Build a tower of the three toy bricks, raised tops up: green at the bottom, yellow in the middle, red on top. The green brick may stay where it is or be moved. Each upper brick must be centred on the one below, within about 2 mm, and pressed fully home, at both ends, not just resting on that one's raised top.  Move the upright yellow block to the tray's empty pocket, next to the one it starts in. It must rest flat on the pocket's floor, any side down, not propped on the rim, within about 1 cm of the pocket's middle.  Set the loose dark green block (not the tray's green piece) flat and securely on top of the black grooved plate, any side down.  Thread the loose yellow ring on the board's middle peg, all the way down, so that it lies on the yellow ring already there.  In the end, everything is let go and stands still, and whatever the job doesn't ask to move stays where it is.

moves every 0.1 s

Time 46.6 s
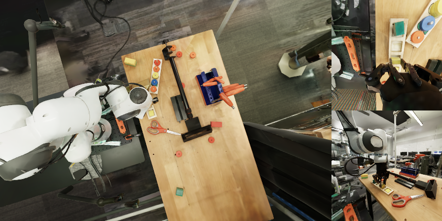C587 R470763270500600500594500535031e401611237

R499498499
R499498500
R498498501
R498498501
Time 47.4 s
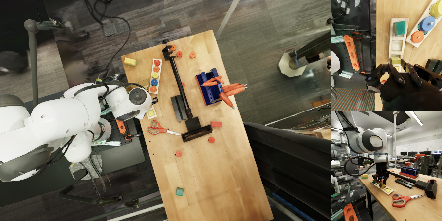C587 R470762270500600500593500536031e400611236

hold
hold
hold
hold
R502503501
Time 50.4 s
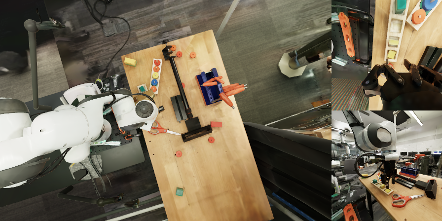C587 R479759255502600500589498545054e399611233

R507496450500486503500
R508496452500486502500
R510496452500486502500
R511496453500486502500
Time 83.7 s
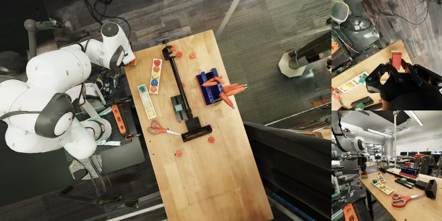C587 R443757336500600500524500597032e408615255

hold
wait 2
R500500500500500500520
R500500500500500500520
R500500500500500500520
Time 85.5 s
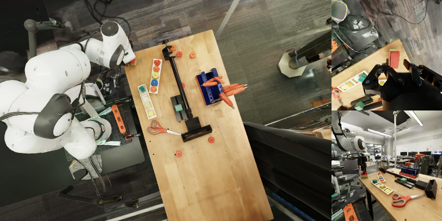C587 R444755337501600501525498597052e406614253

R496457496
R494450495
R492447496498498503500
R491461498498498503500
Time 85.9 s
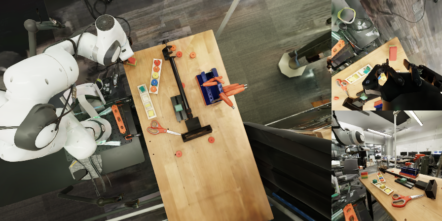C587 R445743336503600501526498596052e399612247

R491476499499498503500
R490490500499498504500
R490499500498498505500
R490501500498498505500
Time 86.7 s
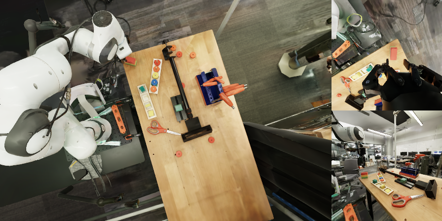C587 R443737335500600500524500597052e396612244

R499500503
R500501503
R501501502
R501501501
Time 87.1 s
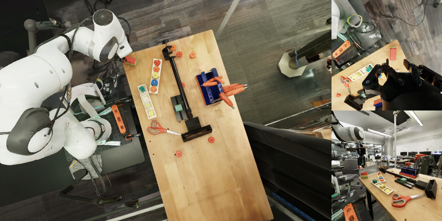C587 R443737336499600500524501597052e396612245

hold
hold
hold
hold
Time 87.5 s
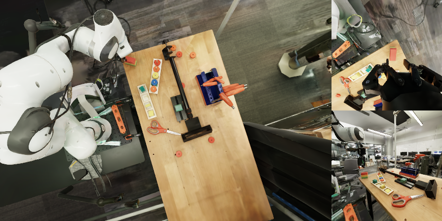C587 R443738336499600500524501597052e397612245

hold
hold
hold
hold
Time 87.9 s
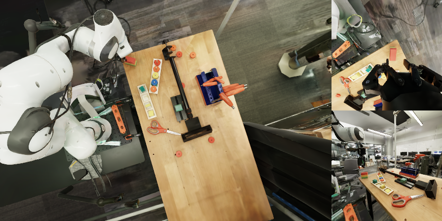C587 R443738336499600500524501597052e397612245

hold
hold
hold
hold
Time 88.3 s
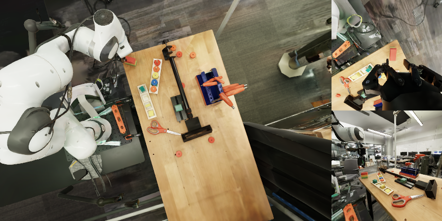C587 R443738336499600500524501597052e397612245

done
